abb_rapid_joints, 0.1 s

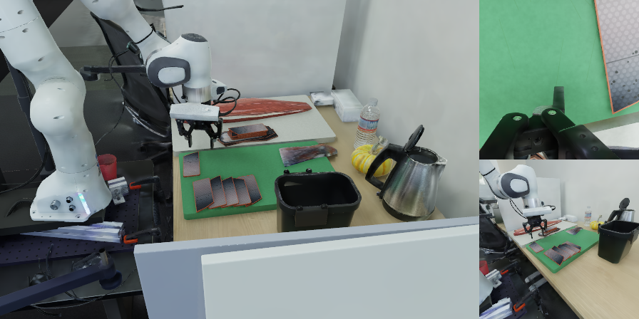R joints 2 -15 13 -163 9 150 -67, 351 84 79, 0 -1 -100, -95 30 0, 66. Camera 285 -944 741, 15 81 -57, 98 -18 0
MoveAbsJ [2.3,-14.9,12.8,-163.0,8.9,149.5,-66.8], vmax, fine, tool0;
g_MoveTo 66.3;

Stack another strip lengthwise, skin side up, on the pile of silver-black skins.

MoveAbsJ [3.6,-17.6,10.6,-165.9,9.5,149.7,-73.7], vmax, fine, tool0;
g_MoveTo 66.0;
